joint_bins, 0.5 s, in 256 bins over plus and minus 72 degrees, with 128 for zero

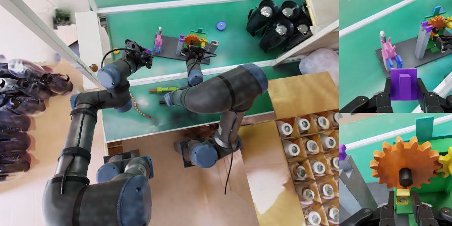R joints -76 -123 -130 40 67 22, 643 -317 98, 85 -19 -50, -29 -95 -14, 24. L joints -91 -90 -124 -13 61 27, 548 -35 262, 58 -49 -65, -64 -76 0, 34. Camera 140 -14 994, 13 -11 -99, -18 -98 8

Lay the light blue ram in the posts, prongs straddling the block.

130 132 123 128 127 129 104 128 128 128 128 128 128 0
